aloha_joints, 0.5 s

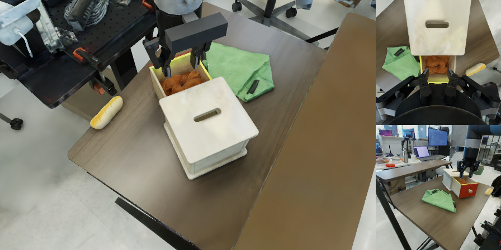R joints -196 -68 106 -128 -90 7, 581 -33 126, 0 0 -100, -39 -92 1, 52. Camera 826 -281 537, -30 34 -89, 75 67 0
[-3.428, -1.191, 1.855, -2.234, -1.574, 0.119, 0.61]

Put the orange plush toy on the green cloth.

[-3.432, -1.096, 1.859, -2.335, -1.574, 0.115, 0.14]
